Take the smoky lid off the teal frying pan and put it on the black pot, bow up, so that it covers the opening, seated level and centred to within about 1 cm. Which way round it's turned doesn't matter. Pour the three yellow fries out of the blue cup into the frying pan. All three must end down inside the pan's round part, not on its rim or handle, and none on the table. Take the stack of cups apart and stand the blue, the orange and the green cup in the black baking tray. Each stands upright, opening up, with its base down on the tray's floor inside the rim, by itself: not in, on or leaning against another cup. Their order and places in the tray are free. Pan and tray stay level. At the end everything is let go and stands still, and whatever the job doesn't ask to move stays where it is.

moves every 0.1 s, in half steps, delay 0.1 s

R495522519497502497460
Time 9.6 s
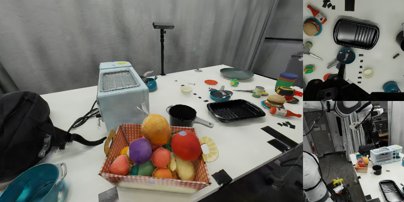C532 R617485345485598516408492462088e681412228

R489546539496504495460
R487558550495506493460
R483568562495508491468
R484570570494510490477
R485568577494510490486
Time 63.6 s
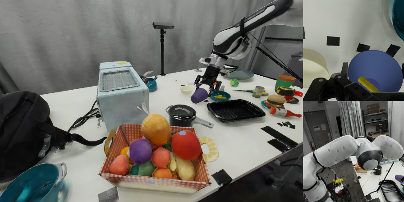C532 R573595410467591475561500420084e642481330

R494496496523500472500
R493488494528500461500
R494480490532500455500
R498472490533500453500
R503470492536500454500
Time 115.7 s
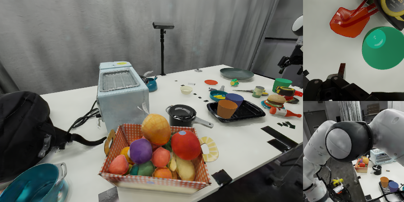C532 R710575430499600501403499526088e677458327

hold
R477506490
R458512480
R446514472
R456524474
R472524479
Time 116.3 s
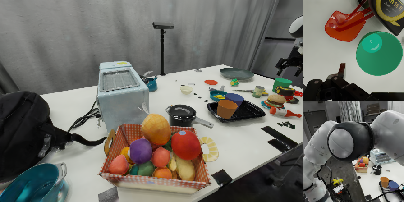C532 R706578429499600499403500524088e675458327

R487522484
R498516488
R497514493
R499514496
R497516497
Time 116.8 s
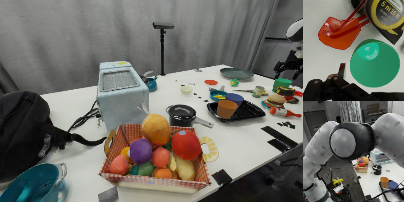C532 R704582427499600499403500524088e674459328

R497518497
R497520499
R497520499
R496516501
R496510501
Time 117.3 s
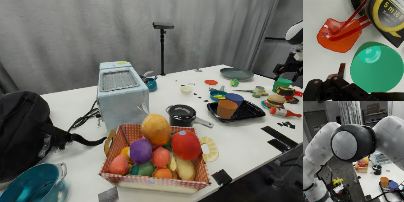C532 R704585426500600498403500525088e674460328

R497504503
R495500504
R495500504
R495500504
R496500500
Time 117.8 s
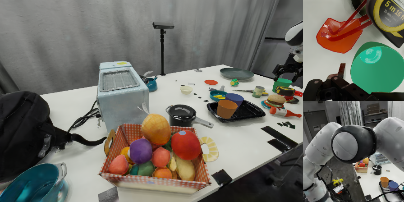C532 R705586426500600499403500525088e674461328

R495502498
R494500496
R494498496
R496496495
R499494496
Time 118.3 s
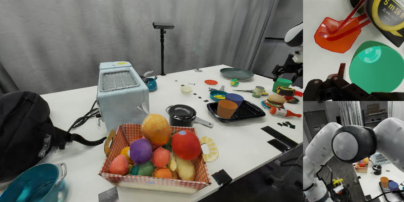C532 R704586427500600501403500526088e674461328

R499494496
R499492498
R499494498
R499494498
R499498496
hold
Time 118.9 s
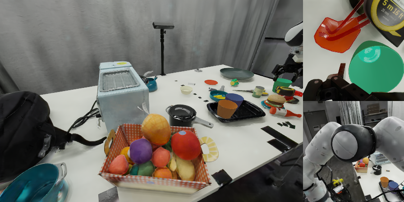C532 R704586427500600501403500526088e674460328

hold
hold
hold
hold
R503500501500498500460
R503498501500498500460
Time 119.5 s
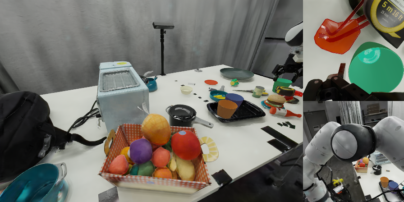C532 R704586426500600500403500526087e673460328

R503498501500498500460
R503498501500498500460
R502460499500498500460
R502422499500498500460
R501378497
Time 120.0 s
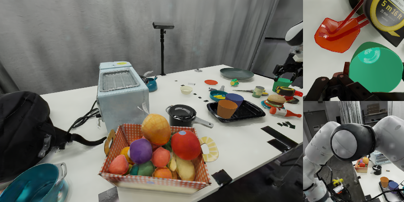C532 R704584427500600501403500526076e673458327

R501348491
R487340477496494500490
R473344463495488498490
R453388445494480496490
R438430434496474495490
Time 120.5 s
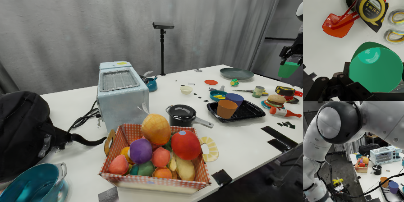C532 R701557428498600502403497524076e672445321

R430462426496472495490
R450484438496478495490
R452492442498476494490
R449494445500474496490
R439494442502470495490
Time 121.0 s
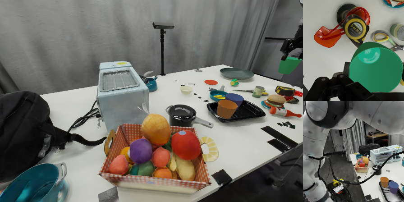C532 R688550418498600499401498510076e666433312

R450494455502476495490
R448490454502476495490
R445488453503474497490
R438488447503470497490
R451490457503476497490
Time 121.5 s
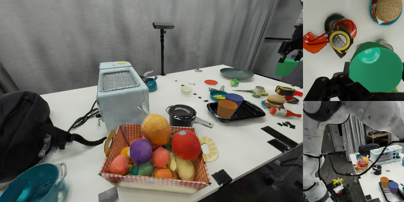C532 R675550409498600499400498495076e663427306

R448488456505476496490
R447488456505474496490
R438488451505470496490
R451490461505476496490
R449488462505476496490
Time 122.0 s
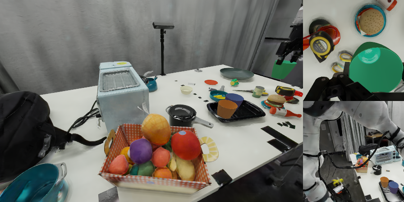C532 R663549400498600499402498480076e661422299

R448488460505474496490
R440488455503470497490
R452488465503476497490
R449486464505476496490
R446486465505474496490
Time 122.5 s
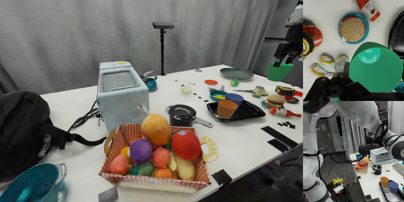C532 R650548391498600498406497466076e659418293

R437488460505470496490
R450488470506476498490
R449488468506476498490
R446488465506474498490
R438488462506472498490
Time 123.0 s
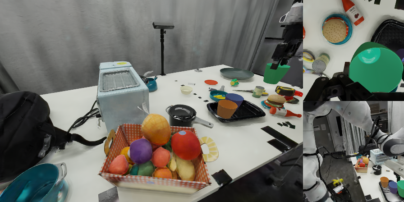C532 R638548382498600498412497453076e657415287

R450488470506476498490
R450504472506476498490
R451518474506474498490
R445534470506472498490
R459528482506478498490
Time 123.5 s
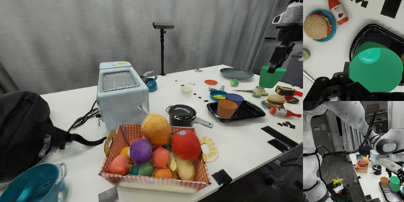C532 R627549374499600498420497441076e655414284

R472546494506482498490
R483564507506486498490
R490582513504486499490
R491578516504490499490
R491574521504490499490
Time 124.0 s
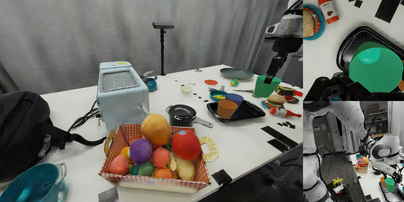C532 R622558368499600499425498433076e653415286

R492566523504492499490
R492556523504492499490
R492550524504494499490
R490542525504494499490
R491536527504494499490
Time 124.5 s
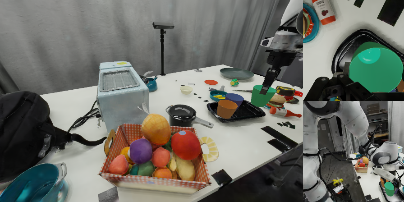C532 R621569367499600498427499431076e651419293

R492530529504494500490
R493528531504496500490
R495528530
R495528530
R495524530504496499490
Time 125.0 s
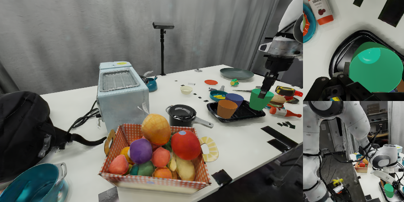C532 R621573367499600499428498431076e650421296

R495518530
R495514530
R495510532
R495510532
R496510527
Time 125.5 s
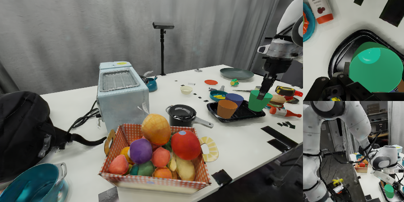C532 R620574368499600499429499430076e649422298

R498508518
R499506509
hold
hold
R501496497
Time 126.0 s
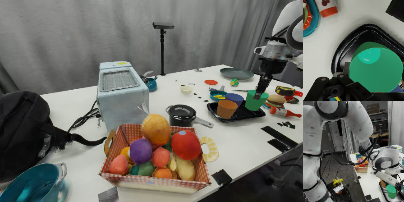C532 R620576371500600500430500429076e648424300

R500496496
R501496497
R500496496
R501496497
R501496497
R501496497
R501496497
R500512496
R500524496
R502534495
R502540495
R501540497
R500532500
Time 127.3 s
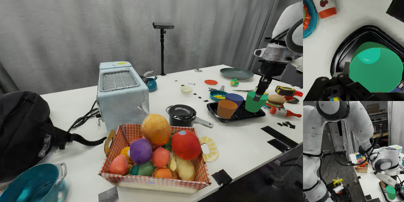C532 R620579370500600501429500429076e648425301

R498530501
R499528503
R500526504
R498526505
R498528505
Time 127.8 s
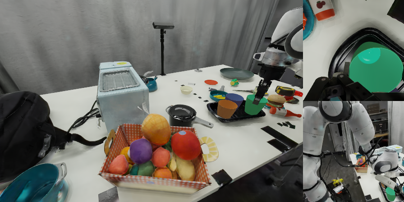C532 R620582370500600501429500429076e647427303

R498524505
R497520508
R497516508
R497512508
R497512508
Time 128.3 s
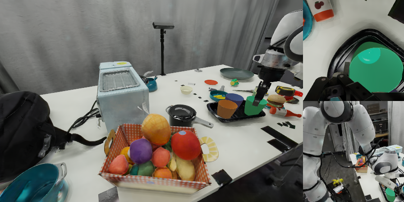C532 R621584369500600500429500429076e647428304

R497512508
R498512507
R498510505
R499506503
hold
hold
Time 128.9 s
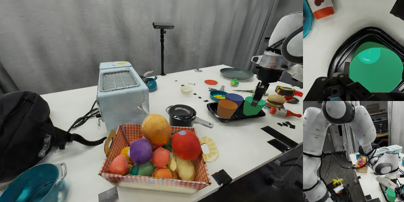C532 R620585370500600500429500429076e646429305

hold
hold
R501500497498500501514
R501500497498500501511
R502464499498500501511
R500426500500500500507
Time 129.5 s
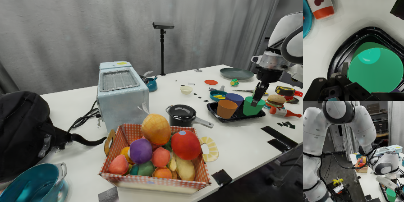C532 R620585370500600500429500429084e646428305

R498380505500504500500
R498342505498510501500
R494320511498518501500
R494360500496516501500
R490364502496520501500
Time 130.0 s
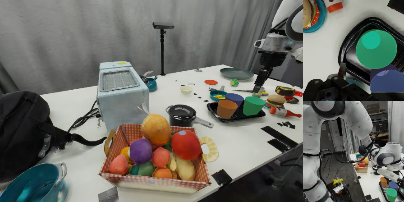C532 R620567375501600502426502433087e649421296

R486368503494526502500
R483356511495530504500
R481362512495528504500
R482374509497524503500
R486414497495516504500
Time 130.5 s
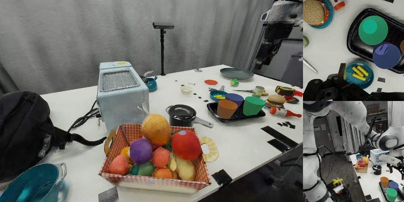C532 R618544381501600502417502445087e652415286

R489450487495510504500
R493476481495506504500
R494488479495504504500
R494488479495502504500
R494488479495500504500
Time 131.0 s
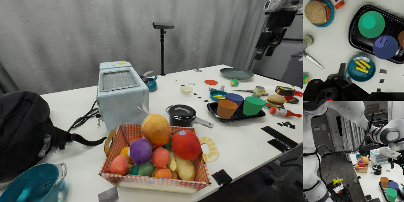C532 R617537382501600502414502450087e653414283

R495488483
R497488486
R501490491
R504494494
R505500496
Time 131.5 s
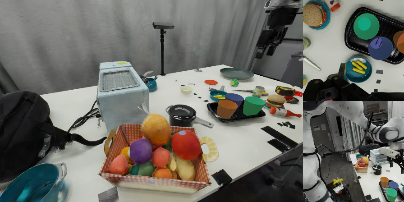C532 R616535380500600501413500450087e653413282

R504502499
R504504500
R503502503
R501502504
R500500504
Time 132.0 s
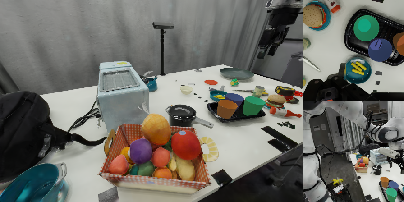C532 R617535379500600500414500449087e654413281

R497500503
R497500503
R497500503
R499500503
R500500504
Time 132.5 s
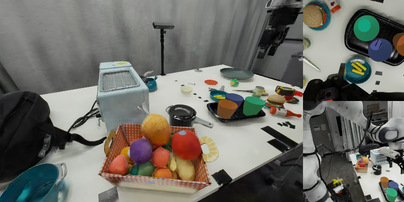C532 R617535379500600500414500449087e654413281

R500500504
hold
hold
hold
hold
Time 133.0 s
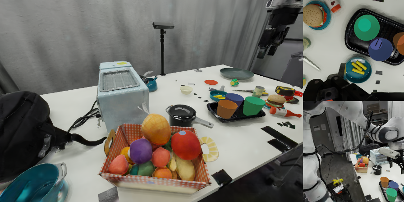C532 R617535380499600500414500449087e654413281

hold
hold
hold
hold
hold
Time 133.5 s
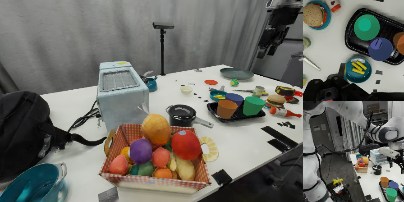C532 R617535380499600501414500449087e654413281

done
